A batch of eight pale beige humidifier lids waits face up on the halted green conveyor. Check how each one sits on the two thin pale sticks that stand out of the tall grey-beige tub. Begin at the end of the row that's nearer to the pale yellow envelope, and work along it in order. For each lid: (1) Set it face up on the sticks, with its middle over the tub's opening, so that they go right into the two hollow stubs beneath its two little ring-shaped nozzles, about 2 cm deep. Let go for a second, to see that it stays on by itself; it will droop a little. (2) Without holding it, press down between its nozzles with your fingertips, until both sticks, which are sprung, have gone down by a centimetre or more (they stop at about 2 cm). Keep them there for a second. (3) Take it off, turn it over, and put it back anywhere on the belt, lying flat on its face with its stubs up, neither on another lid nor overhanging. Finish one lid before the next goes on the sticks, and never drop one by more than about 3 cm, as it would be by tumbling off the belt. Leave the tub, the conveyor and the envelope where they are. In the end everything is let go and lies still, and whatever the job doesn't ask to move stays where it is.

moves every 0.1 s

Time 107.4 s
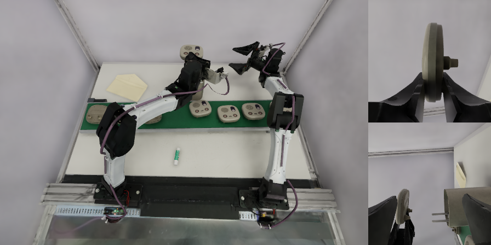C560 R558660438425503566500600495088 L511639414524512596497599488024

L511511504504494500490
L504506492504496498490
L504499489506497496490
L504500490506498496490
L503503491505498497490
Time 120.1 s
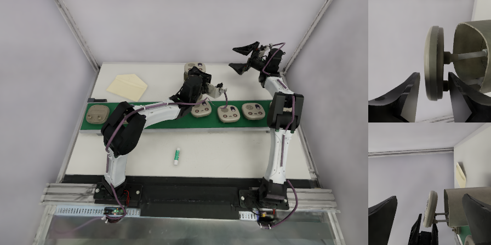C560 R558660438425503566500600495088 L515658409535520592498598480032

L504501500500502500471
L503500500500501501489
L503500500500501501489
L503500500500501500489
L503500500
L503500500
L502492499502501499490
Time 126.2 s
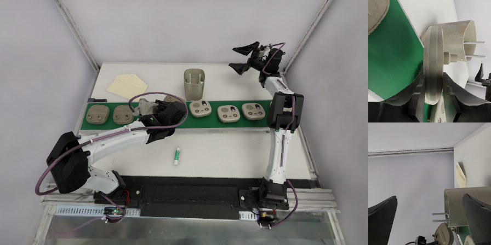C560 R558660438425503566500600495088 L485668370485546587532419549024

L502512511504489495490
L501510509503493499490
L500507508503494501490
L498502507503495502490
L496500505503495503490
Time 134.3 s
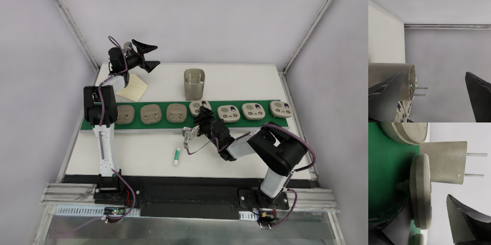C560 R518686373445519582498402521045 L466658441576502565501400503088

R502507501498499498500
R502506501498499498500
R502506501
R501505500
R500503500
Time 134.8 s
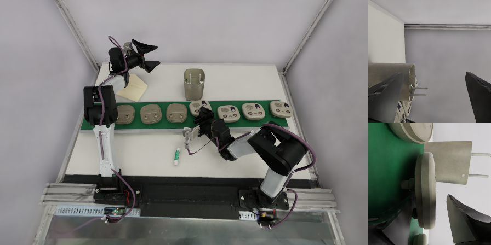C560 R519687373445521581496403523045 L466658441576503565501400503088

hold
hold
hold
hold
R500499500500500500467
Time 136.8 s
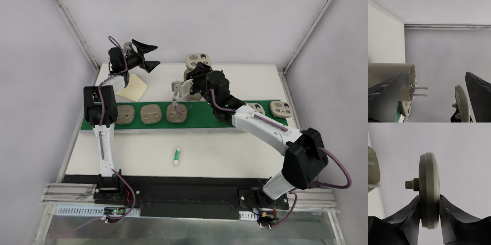C560 R513632395455511589501401512023 L466658441576503565501400503088

R507504573504514496490
R504514557504511498490
R499516526505507499490
R494508506507504502490
R495495497510502504490
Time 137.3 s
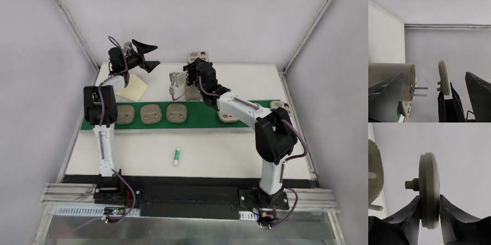C560 R513646413466518592495402517023 L466658441576503565501400503088

R497489494510502505490
R495493493509502504490
R493496492508502504490
R494495493507501504490
R496495495506501503490
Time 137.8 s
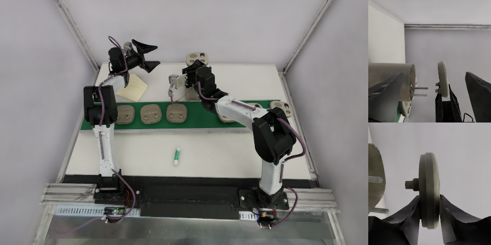C560 R512648412466513593497401513023 L466658441576503565501400503088

R498492496505502503490
R499489496505502503490
R499489496505502503490
R499489496505501503490
R498490496505501502490
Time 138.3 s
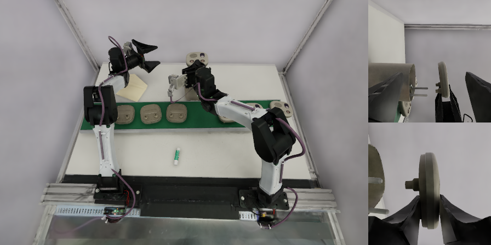C560 R512648412466511594498401511023 L466658441576503565501400503088

R499492497504501502490
R500493498503501501490
R501494499
R502497500
hold
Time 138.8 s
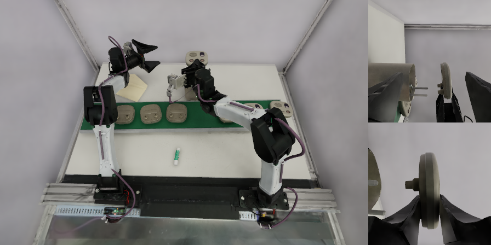C560 R512646411467508594499400508023 L466658441576503565501400503088

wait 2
R499505498500499500490
R498511496501498500490
R497515494
R495516493502497501490
R493507495503497502490
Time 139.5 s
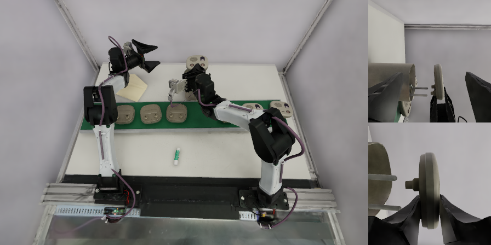C560 R513652410467509594498400509023 L466658441576503565501400503088

R493501497503497502490
R493497500503498502490
R494498501502498502490
R495500500
R495502500
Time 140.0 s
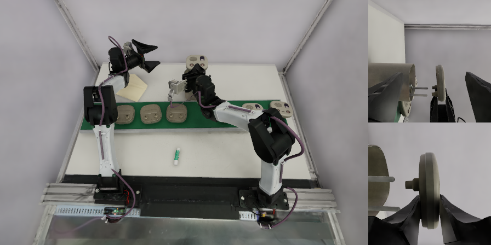C560 R512650409466505594500400505023 L466658441576503565501400503088

R495504500
R496504500
R496509501
R498512501
R499516501
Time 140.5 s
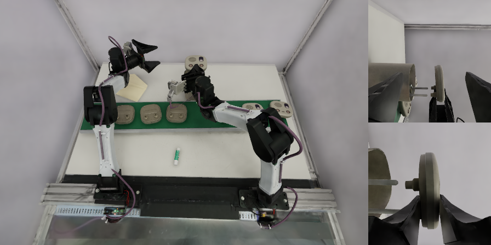C560 R511652409466505594500400505023 L466658441576503565501400503088

R500518500
R500520500
R500522500
R501516500
R501506500
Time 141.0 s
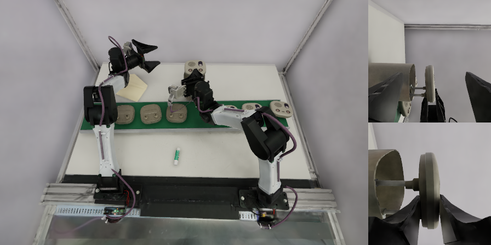C560 R511658409465505594500400505023 L466658441576503565501400503088

R502498500
hold
hold
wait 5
R501499500499500500540
R501499500499500500540
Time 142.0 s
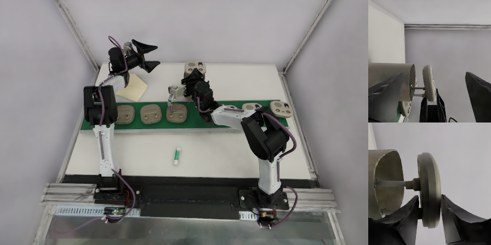C560 R511658409465505594500400505044 L466658441576503565501400503088

R501498495499500500534
R501498490
R501497491
R501496491
R500496494
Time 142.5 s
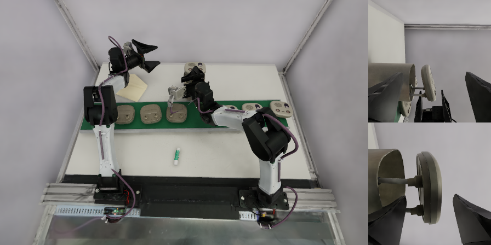C560 R511658408464505593499400506063 L466658441576503565501400503088

R501497496
R501498496
R501498496
R501498486
R501497477
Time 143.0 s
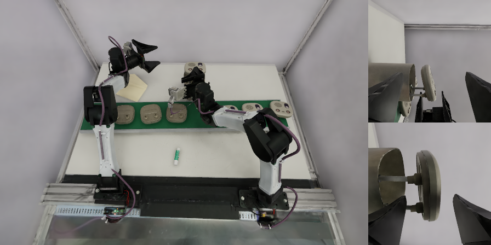C560 R511658406464506593499400506063 L466658441576503565501400503088

R501492468496500498500
R501484465493499497500
R502472481484496493500
R504468496474493488500
R503486517471492486460
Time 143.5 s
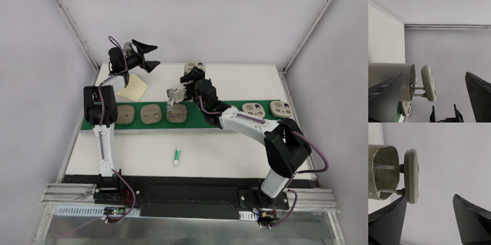C560 R509644397460517590495401516058 L466658441576503565501400503088

R502507529470491485460
R505538533470492483460
R501563536469492481475
R497577529472492483479
R497574520478493486492
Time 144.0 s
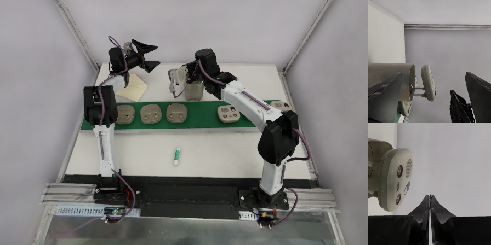C560 R511645408458543580482410539000 L466658441576503565501400503088

R499564509484494490500
R499552506490496493500
R501551502490497494500
R505560498487498492500
R508571494485498491500
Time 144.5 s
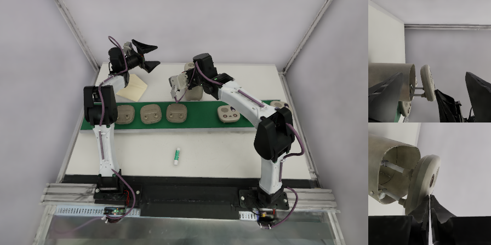C560 R510654408458551575477414546000 L466658441576503565501400503088

R511584489480498489500
R512592485478498488500
R514596482475499487500
R514592483475499488500
R514588483475499488500
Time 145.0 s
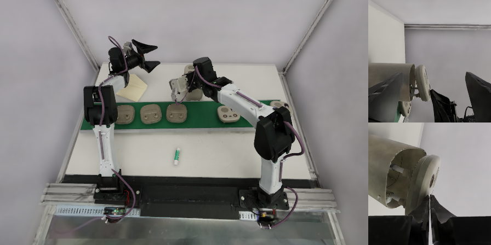C560 R510658408458551575477414545000 L466658441576503565501400503088

R514585483476499488500
R514584483476499488500
R514584483476499488500
R514583484476499488500
R514583484476499488500
R514582483476499488500
R514582483476499488500
R514582483476499488500
R514582483476499488500
R514582484476499488500
R514582483476499488500
R514582483476499488500
R514582483476499488500
R514582483476499487500
R513570486479499489500
R512559488482499491500
R509530492489499494500
R507502497497499498500
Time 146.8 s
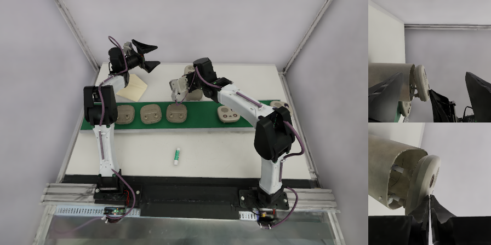C560 R510659408457551575477414545000 L466658441576503565501400503088

R504475502503499501500
R502451506509499504500
R503437504509499504500
R503426501509500504500
R503440477512504508500
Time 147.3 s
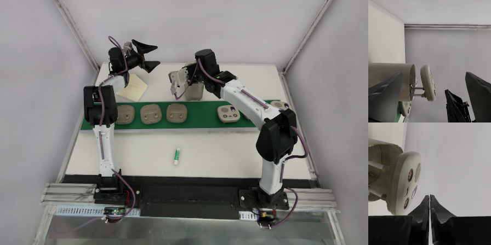C560 R510643408455543578481410539000 L466658441576503565501400503088

R503462453515508512500
R503507452515512512540
R496532466515514512540
R496540495515515511540
R502544511512516508513
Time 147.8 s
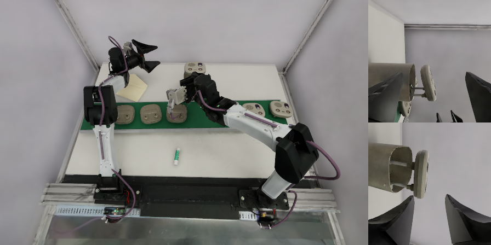C560 R509649390459529586492404528044 L466658441576503565501400503088

R505527521510513507509
R503515525508509506500
R501509525506505504500
R501509525504503503500
R502510521502503501500
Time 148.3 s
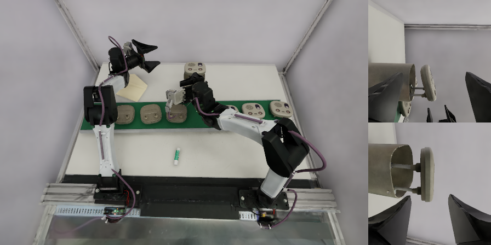C560 R510654395464521591498402522050 L466658441576503565501400503088

R502509518501503500500
R500505514
R498502513
R499503513
R499504512
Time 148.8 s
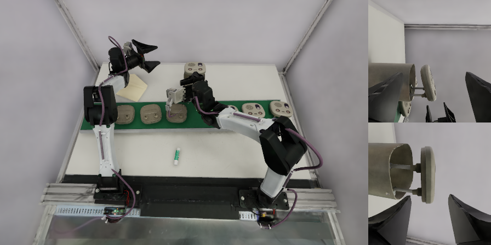C560 R510654397465520591499402521050 L466658441576503565501400503088

R500507517
R501508519
R501505522
R499503523501499500500
R498502522
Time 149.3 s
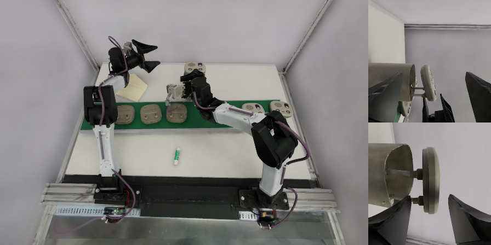C560 R511657404468520593500402521050 L466658441576503565501400503088

R496503521501497500500
R496503513500497499500
R495501506500497499500
R495500501500497499462
R495499500500497499462
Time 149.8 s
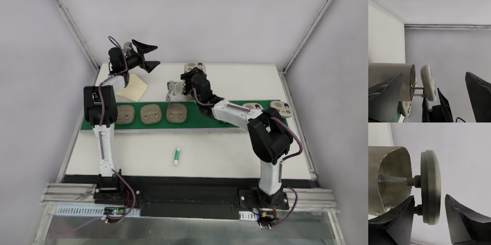C560 R511658409468520593501402521032 L466658441576503565501400503088

R496499500500497499472
R496501500500497499489
R496500500500497499489
R497500500500498499489
R497500499
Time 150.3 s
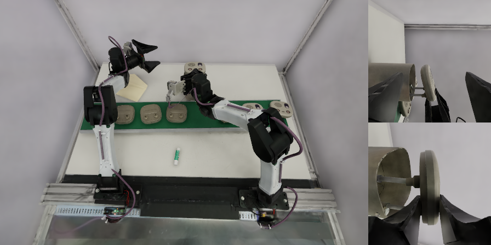C560 R511658409467520592500402521023 L466658441576503565501400503088

R497500499
R497492499502498501490
R497484499504498503490
R498471498508498505490
R498458498511498508490
R498452497513499508490
R499447496514499508490
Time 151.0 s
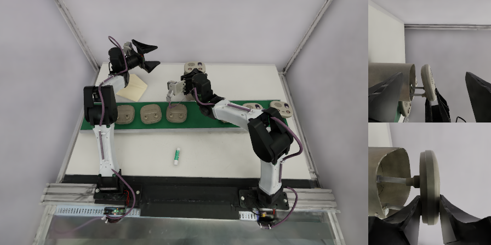C560 R511658409467520592500402521023 L466658441576503565501400503088

R499447496514499508490
R499447496514499508490
R499448496514499508490
R499448496514500509490
R499448496513500509490
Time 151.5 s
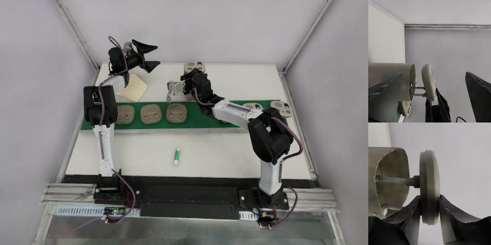C560 R510657409466519592499402520023 L466658441576503565501400503088

R500449496513500509490
R501452496512500508490
R502457497511500508490
R503471498507501505490
R503492500502502502490
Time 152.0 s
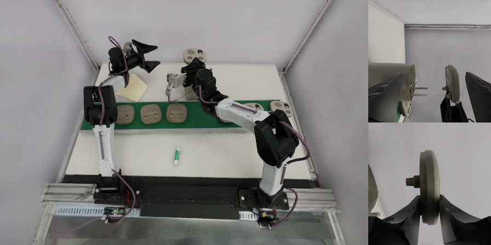C560 R510640408463501593509401505023 L466658441576503565501400503088

R502513502497502498490
R501524502494502496490
R501525502494501496490
R501524502494501496490
R501523502494501497490
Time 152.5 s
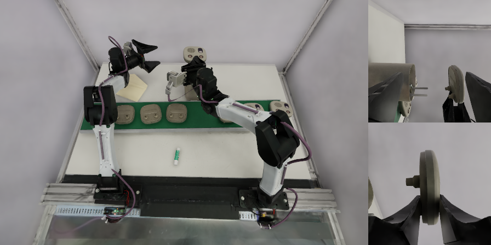C560 R510639408463501593509401505023 L466658441576503565501400503088

R501521502495501497490
R500518502496501498490
R500515502497501498490
R500512501
R500508500
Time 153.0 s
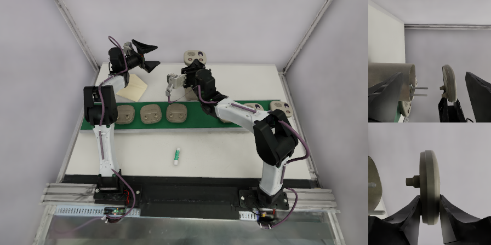C560 R510644409465506593506401509023 L466658441576503565501400503088

hold
R500497500
R499496500
R499496500
R505492497498504507490
R510487493494508514490
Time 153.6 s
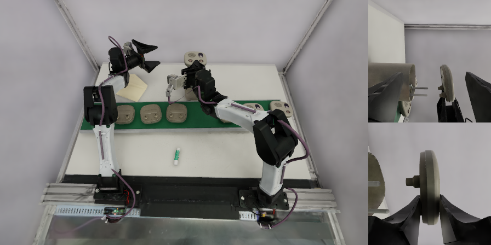C560 R511646409466507594507401510023 L466658441576503565501400503088

R521480485488516528490
R529470478484523541490
R534458470485529554490
R538447464487534563490
R538454461490536568490
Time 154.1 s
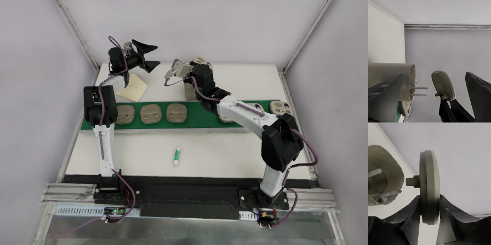C560 R519643402488517598555419521023 L466658441576503565501400503088

R535469459491536570490
R530490458492535570490
R525503457493534570490
R519511456496533571490
R515514455498533572490
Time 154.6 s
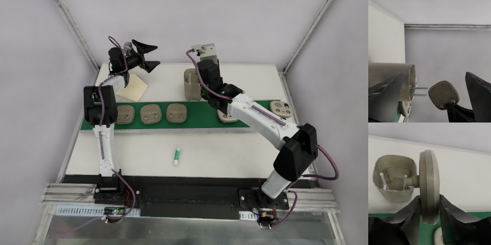C560 R526642390511528595599486493023 L466658441576503565501400503088

R512523454500533572490
R508529455502533573490
R503537455504534573490
R500541455505535574490
R496539463506533568490
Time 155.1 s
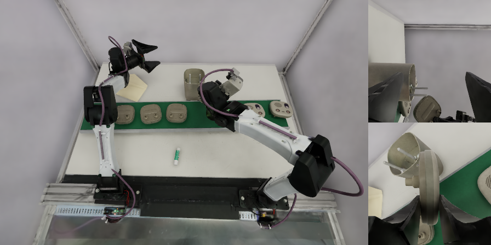C560 R525657374517541590573556461023 L466658441576503565501400503088

R494537470506532563490
R492530487506525546490
R490519503506518530490
R491507513507512517490
R494508514505508508490
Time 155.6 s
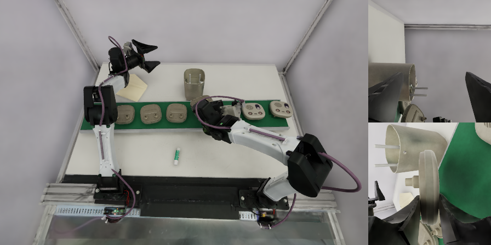C560 R520669370516547587531581450023 L466658441576503565501400503088

R496507510503506503490
R498505509503505501490
R500502506502504500490
R502499504502503499490
R503495503502503499490
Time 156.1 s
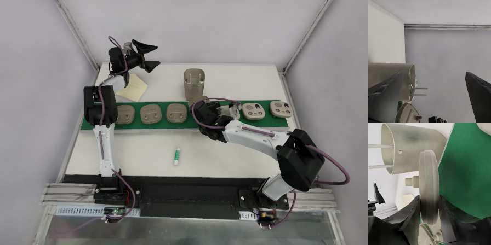C560 R518673372516547587528582450023 L466658441576503565501400503088

R504494502502503499490
R504495502502503498490
R504495501502503498490
R504495501502503498490
R503496501
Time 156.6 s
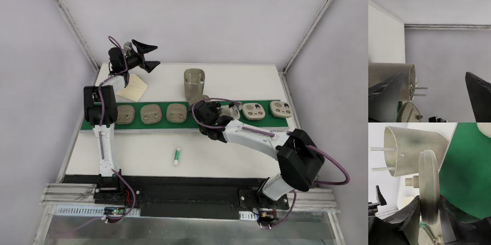C560 R519672373518546587527583451023 L466658441576503565501400503088

R501497501
hold
hold
R500503499
R500503498
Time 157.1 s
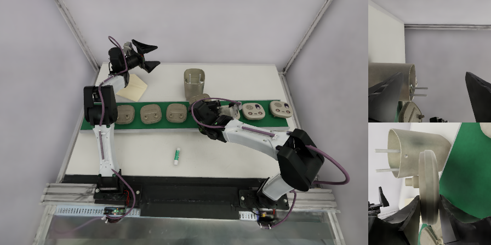C560 R519671373520544587527583452023 L466658441576503565501400503088

R500502499
hold
hold
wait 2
R500509500500499501490
R500517500
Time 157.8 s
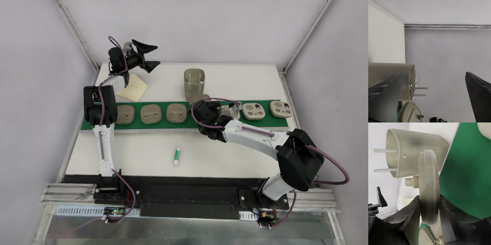C560 R519671373520545587527583451023 L466658441576503565501400503088

R500527499500499502490
R502536498500499502490
R502535497499499502522
R501527496500499503522
R499518496501498504519
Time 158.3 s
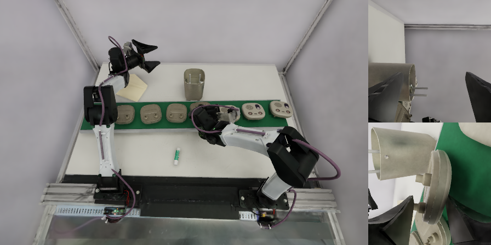C560 R520680373520545587526583452043 L466658441576503565501400503088

R500518494500498503500
R502520487
R502518482
R504515474
R507509469
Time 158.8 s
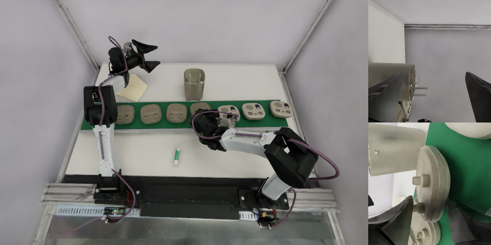C560 R519685368517545587526584452044 L466658441576503565501400503088

R513499471499495491500
R518489474499491483500
R526483480498482465500
R531483481495475449500
R535489480493469434500
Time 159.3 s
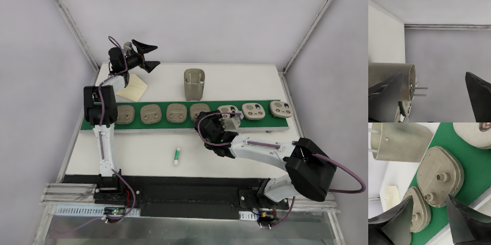C560 R522677361513540591552576460044 L466658441576503565501400503088

R537493480493466427500
R540500480493465422500
R541504480493465419500
R539505482494465418500
R537505483495464418500
